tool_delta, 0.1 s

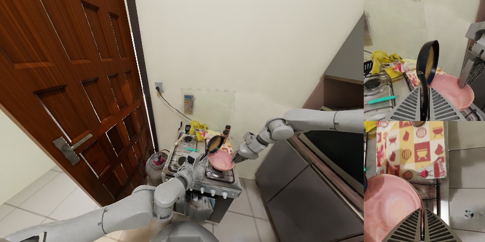R 334 579 434, -24 95 20, 94 28 -19, 4. L 132 491 399, 55 33 77, 82 -2 -58, 14. Base. Camera 665, 0 53 85, 100 0 0

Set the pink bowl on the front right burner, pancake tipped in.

R500500500500500500496 L499503499502502504486 B500500500
